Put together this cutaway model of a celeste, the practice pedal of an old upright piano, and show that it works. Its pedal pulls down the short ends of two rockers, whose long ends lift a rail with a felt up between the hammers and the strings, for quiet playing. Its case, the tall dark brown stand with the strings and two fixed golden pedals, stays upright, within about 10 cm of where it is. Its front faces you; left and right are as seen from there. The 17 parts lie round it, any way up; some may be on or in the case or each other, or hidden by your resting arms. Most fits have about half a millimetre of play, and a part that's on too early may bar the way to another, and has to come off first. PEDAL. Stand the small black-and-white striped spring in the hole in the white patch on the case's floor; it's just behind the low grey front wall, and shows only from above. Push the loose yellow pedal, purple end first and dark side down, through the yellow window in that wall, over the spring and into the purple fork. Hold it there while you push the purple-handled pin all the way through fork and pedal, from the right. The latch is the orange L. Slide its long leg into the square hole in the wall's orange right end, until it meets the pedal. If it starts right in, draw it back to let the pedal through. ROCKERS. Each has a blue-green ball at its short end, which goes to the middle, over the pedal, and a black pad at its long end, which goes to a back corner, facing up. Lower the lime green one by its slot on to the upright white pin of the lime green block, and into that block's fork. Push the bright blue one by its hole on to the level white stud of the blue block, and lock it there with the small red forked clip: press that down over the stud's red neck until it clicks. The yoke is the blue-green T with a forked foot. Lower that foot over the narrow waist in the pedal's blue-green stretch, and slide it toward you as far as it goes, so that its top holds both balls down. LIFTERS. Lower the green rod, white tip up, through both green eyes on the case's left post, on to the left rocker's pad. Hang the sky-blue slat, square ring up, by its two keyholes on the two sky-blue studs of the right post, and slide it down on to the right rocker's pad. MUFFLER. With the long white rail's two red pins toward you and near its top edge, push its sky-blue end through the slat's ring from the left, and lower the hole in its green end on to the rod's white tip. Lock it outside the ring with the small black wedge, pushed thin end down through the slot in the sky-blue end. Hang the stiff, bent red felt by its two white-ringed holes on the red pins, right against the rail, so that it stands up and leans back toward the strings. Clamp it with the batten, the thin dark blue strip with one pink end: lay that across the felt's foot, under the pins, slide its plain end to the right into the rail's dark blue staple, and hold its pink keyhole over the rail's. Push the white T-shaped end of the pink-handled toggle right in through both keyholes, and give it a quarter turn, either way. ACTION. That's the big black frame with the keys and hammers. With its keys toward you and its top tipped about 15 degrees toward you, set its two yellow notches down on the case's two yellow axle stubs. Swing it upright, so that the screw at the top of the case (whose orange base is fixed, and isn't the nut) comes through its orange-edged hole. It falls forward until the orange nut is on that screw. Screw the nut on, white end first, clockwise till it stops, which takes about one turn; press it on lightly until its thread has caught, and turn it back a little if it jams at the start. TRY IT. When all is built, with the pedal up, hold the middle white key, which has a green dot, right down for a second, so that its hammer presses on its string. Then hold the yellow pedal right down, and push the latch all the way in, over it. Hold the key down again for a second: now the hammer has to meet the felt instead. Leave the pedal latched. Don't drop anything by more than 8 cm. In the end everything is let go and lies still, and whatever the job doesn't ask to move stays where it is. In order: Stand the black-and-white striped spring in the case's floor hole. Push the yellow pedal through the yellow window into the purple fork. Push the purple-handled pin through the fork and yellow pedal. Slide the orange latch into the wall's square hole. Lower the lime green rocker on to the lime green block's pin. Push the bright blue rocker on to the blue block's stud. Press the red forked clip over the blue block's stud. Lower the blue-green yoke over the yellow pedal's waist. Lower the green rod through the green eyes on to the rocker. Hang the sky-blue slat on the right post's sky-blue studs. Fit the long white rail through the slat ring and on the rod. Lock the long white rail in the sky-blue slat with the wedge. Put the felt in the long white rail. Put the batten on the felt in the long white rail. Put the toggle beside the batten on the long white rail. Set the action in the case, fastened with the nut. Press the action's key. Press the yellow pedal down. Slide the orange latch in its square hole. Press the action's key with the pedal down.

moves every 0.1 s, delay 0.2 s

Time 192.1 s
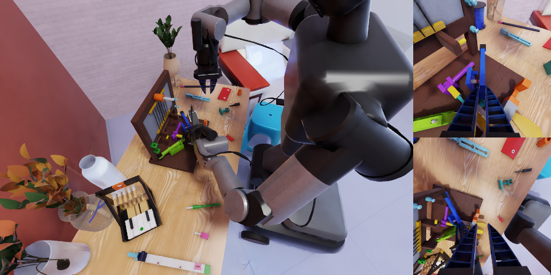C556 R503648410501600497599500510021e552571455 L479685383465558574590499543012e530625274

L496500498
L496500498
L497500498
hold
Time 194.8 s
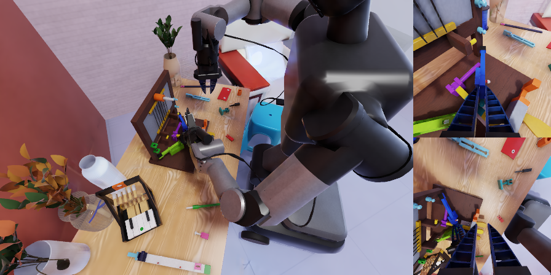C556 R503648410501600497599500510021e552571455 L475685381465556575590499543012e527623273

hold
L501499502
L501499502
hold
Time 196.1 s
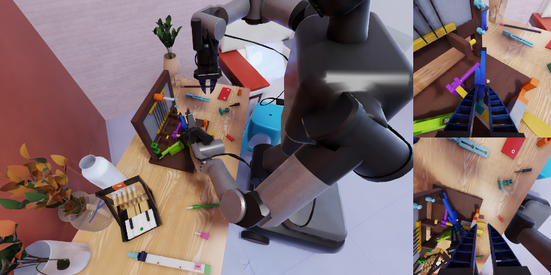C556 R503648410501600497599500510021e552571455 L476683380465555576591499542020e528623272

L504492488e505497487
L501499495
L499501497
L499500498
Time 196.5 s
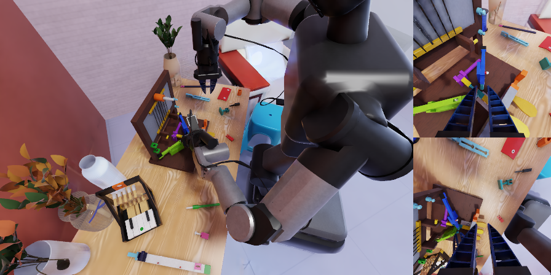C556 R503648410501600497599500510021e552571455 L479679373465555576591499542020e530621263

L499500498
L499500498
L499500498
hold
hold
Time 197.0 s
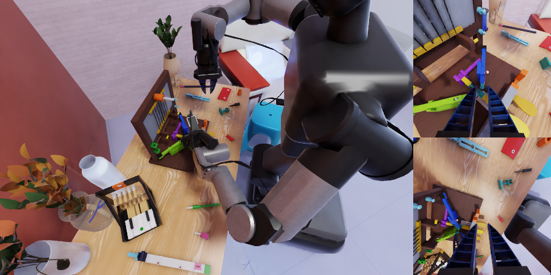C556 R503648410501600497599500510021e552571455 L479679373465556575591499542020e531621263

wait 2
R502508498501499500500e499503499
R508528490503493500500e495510495
R518552478505484499500e489520489
R532569466505477498500e485527483
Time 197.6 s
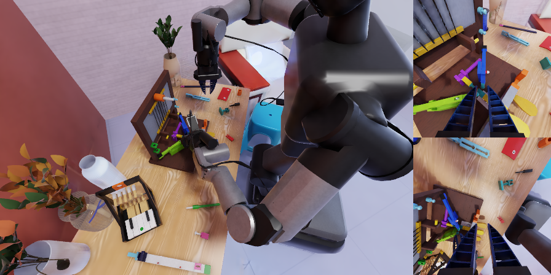C556 R502651410500600499599501512021e551572454 L478679373465556575590499543020e530621263

R545574457503472498500e485531480
R556569453500470498500e487531478
R560558453497471498500e490528479
R555542461496475497500e492523482
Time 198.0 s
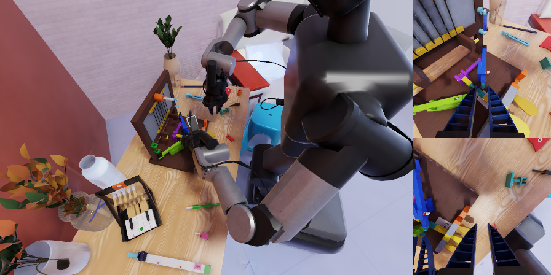C556 R514677396498600504590500544021e545582448 L478679373465556575590499543020e530621263

R539525475497484497500e495515487
R517510489499494499500e498507494
R505502497
R502501499
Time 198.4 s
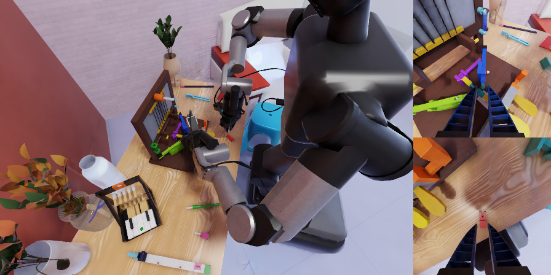C556 R531691383499600500574500568021e543589442 L478679373465556575590499543020e530621263

R502501499
hold
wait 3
R501506500500500500512
R500512500500500500512
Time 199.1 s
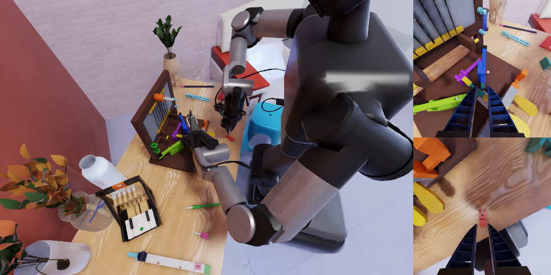C556 R532691382499600500573500568021e542590441 L478679373465556575590499543020e530621263

R501515500500500499508
R500514500
R500513500
R500511500
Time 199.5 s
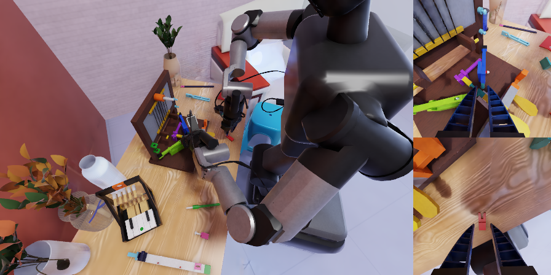C556 R532696382500600500573500568033e543593440 L478679373465556575590499543020e530621263

R501510500
R500510500
R500509500
R500508500
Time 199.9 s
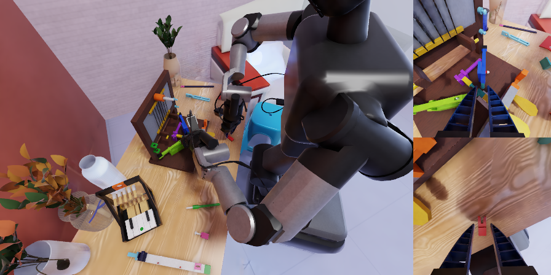C556 R532700382500600500573500568033e543595439 L478679373465556575590499543020e530621263

R500506499
R500503499500500500467
R499501499500500500467
R499500500500500500480
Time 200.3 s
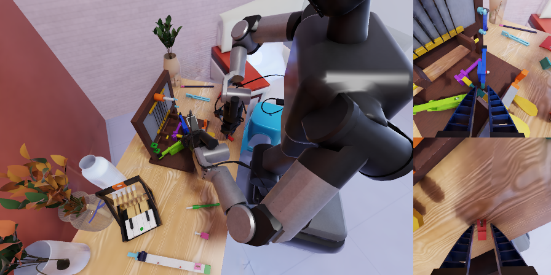C556 R532703382500600500573500568026e544597438 L478679373465556575590499543020e530621263

R499500500500500500483
R499500500500500500483
R499500500500500500483
R499494500
R499488500
R498484500
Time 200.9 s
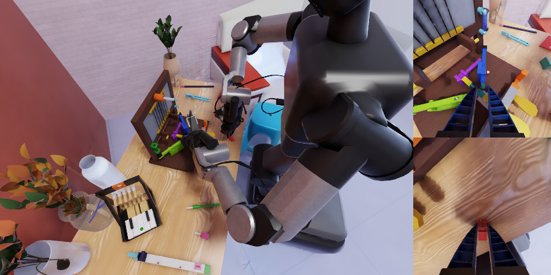C556 R532703382500600501573499568017e543596438 L478679373465556575590499543020e530621263

R498483500
R498488499
R498495499
R498498500
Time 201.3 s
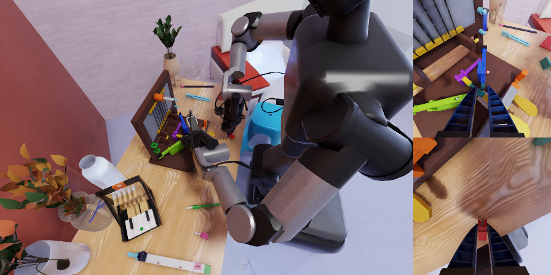C556 R532698382501600501573499568017e543594440 L478679373465556575590499543020e530621263

R499498500
R499498499
R498499499
hold
hold
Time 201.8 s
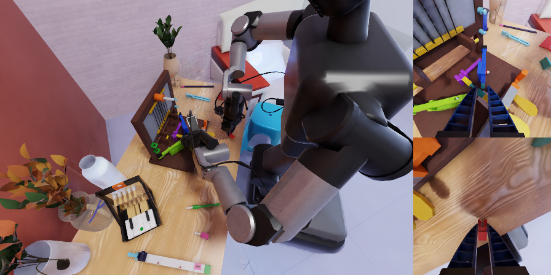C556 R532697382500600501573499568017e543593440 L478679373465556575590499543020e530621263

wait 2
R496498502e500498501
R485491508503501500490e496493499
R470481514506502500490e491486497
R458469516506502500490e488479495
R454458514505502499490e486474494
R454448511504502498490e486470493
